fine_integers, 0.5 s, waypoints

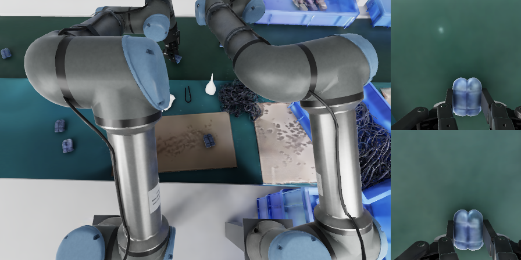R 836 -127 10, 0 8 -100, -12 -99 -8, 35. L 738 96 13, -3 -8 -100, 95 -30 -1, 34. Camera 91 -14 769, 37 1 -93, 2 -100 -1
83585,-12726,984,-30510,1826,8,3466,73797,9634,1297,24929,18320,-1157,3422

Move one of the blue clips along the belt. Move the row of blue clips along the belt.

83737,-12711,3782,-30509,1712,-61,1289,73882,9637,3927,25030,18168,-1138,1305
